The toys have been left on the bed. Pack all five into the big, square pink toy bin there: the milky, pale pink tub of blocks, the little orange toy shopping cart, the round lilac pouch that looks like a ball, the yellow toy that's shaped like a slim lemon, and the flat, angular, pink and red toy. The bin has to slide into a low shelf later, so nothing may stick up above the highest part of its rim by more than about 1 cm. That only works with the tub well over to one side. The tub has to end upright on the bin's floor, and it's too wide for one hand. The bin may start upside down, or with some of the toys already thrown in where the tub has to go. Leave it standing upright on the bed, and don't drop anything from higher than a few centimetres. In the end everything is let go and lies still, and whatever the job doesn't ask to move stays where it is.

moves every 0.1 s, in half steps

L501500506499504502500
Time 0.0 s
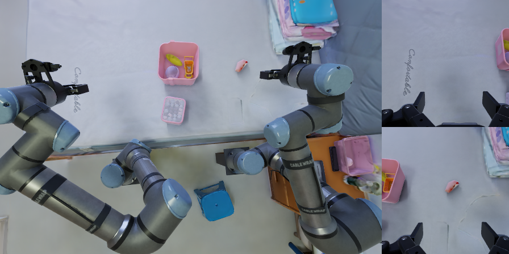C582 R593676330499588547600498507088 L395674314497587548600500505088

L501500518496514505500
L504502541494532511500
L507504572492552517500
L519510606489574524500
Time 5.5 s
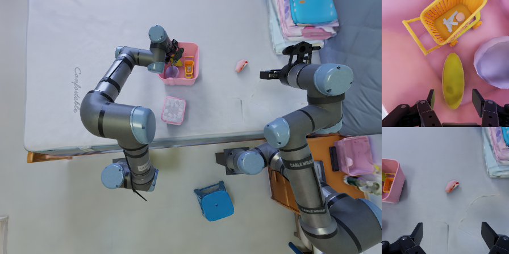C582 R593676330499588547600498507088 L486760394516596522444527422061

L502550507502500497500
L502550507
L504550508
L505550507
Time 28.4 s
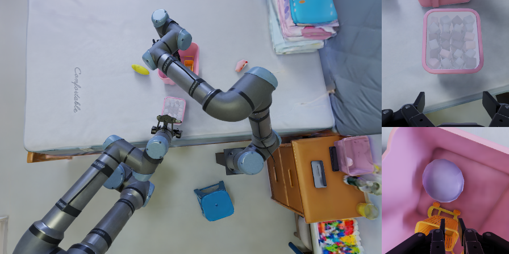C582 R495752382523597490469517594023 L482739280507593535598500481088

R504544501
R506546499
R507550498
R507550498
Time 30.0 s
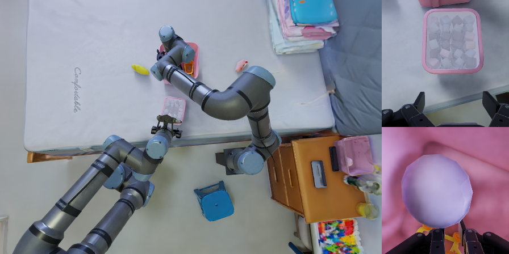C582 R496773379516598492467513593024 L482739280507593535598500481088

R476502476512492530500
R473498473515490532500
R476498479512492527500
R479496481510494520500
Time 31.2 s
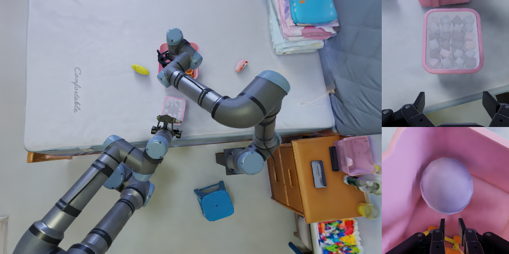C582 R492763376501600500459501591024 L482739280507593535598500481088

R520404510493462492506
R522426507493450489511
R521442506491442488511
R523450506491438488511
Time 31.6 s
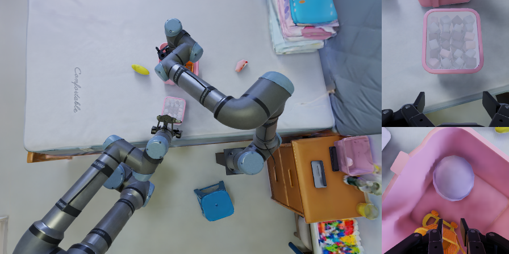C582 R495753377505600497443505582032 L482739280507593535598500481088

R523456506491436488510
R523458506490436487511
R523460506490434487511
R523462506491434485511
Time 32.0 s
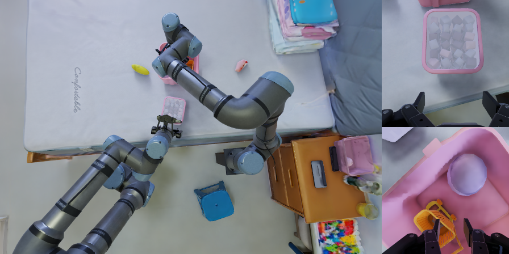C582 R497748378511599496424512564042 L482739280507593535598500481088

R523462506491434485511
R522462504491434485511
R523462506491434485510
R522464507490434487511
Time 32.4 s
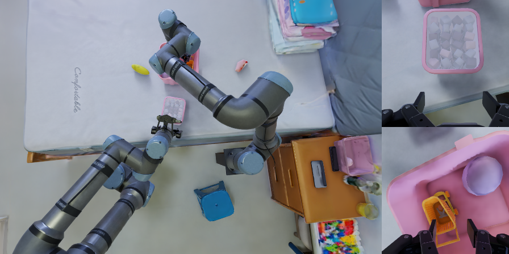C582 R500743378519598496410519540052 L482739280507593535598500481088

R522464507490434487510
R521464506490434487512
R521462506490434487510
R518470504493450489507
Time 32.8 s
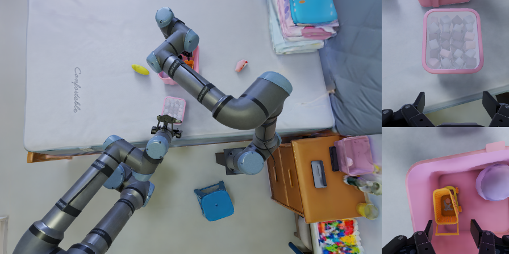C582 R503740379525597498404525513063 L482739280507593535598500481088

R512476501496466492505
R507484501498482496500
R503490500500490497500
R502494501
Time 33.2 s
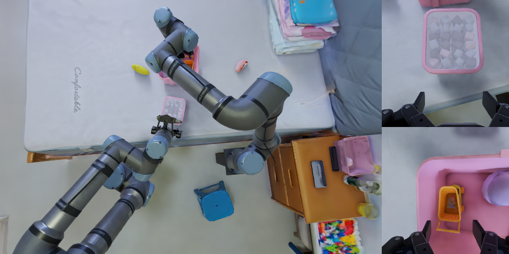C582 R504738379528596499404528502066 L482739280507593535598500481088

R500494500
R500496500
hold
hold
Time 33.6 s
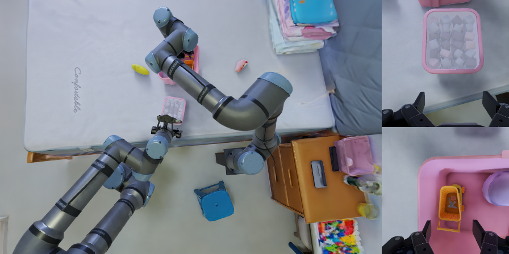C582 R504737379528596500404528501066 L482739280507593535598500481088

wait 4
R503514500
R507524501
R510536500
R513542500
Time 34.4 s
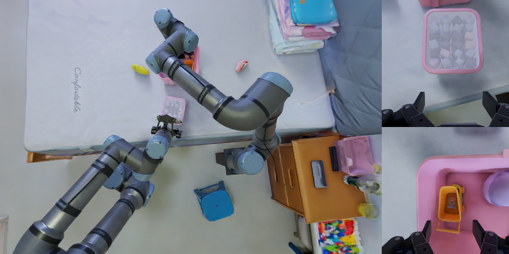C582 R504739379528596500404528502066 L482739280507593535598500481088

R514548501
R514550501
R514552501
R514550501
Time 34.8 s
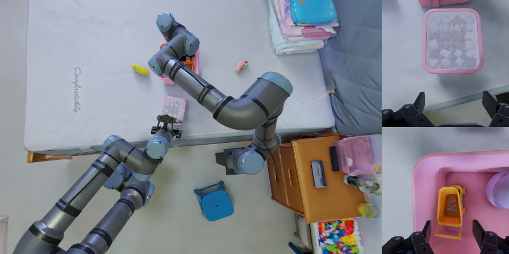C582 R506744379528596500404528502066 L482739280507593535598500481088

R517550501498498499500
R517550501
R517552501
R516550502
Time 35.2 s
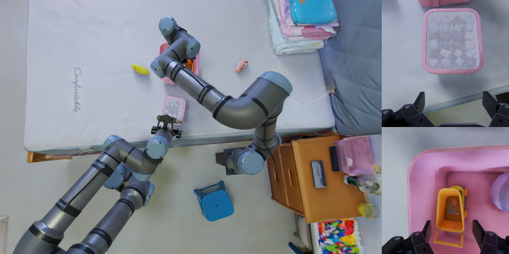C582 R507750379528596500404528501066 L482739280507593535598500481088

R514548501
R514546501
R513542500
R513538500
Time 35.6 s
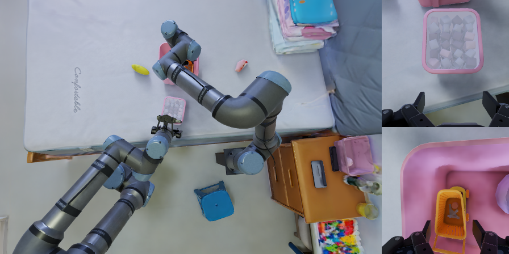C582 R509755379528596500404528501066 L482739280507593535598500481088

R512536501
R510532500
R510528500
R509524502
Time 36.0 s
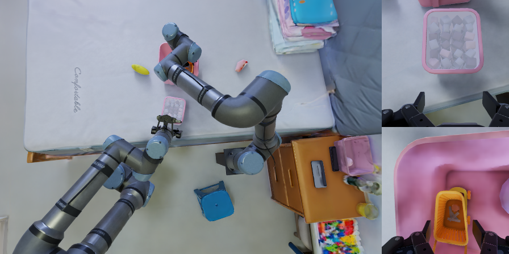C582 R510758379528596500404528501066 L482739280507593535598500481088

R507522501
R507520501
R507518501
R507516501
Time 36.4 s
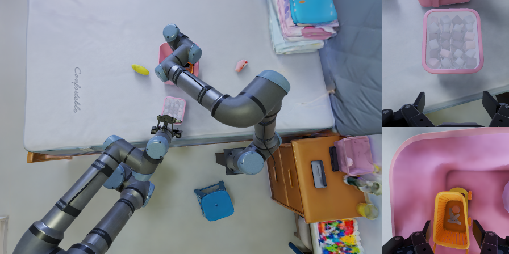C582 R510760380528596500404528501066 L482739280507593535598500481088

R506514499500498500460
R504510501500498500460
R503508500500498500460
R503506500
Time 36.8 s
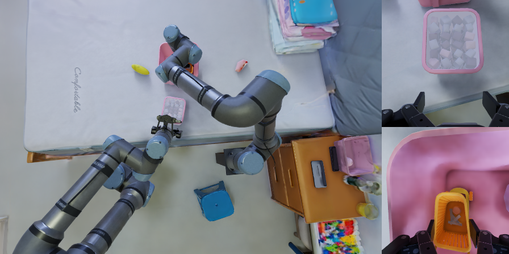C582 R510761380527596500404527500055 L482739280507593535598500481088

R503504500500500500460
R503504500498500499460
R503504500498500499460
R503504500
R503504500
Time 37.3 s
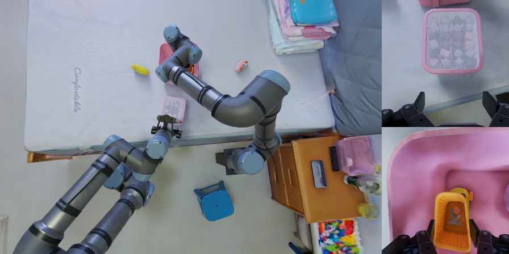C582 R510761379528596500404528500055 L482739280507593535598500481088

R503504500
R503504500
R503492500
R503480500
R502476501
R500474503
